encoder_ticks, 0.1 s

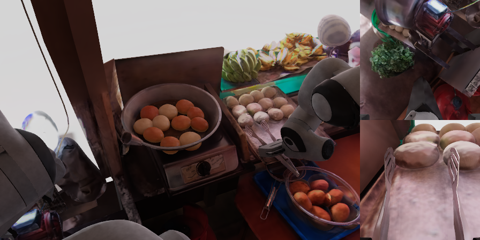R joints 26 33 -22 -130 152 142 -105, 553 -266 37, 73 27 -62, 28 -96 -8, 78. L joints 32 -59 15 -153 13 95 35, 154 512 408, 0 -1 -100, 75 -66 0, 78. Camera -242 279 983, 72 -15 -67, -20 -98 0
2343,2427,1802,569,3775,3666,858,78,2411,1376,2220,304,2194,3126,2442,78

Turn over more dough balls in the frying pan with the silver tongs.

2346,2428,1800,569,3776,3666,859,78,2411,1376,2220,304,2194,3126,2442,78
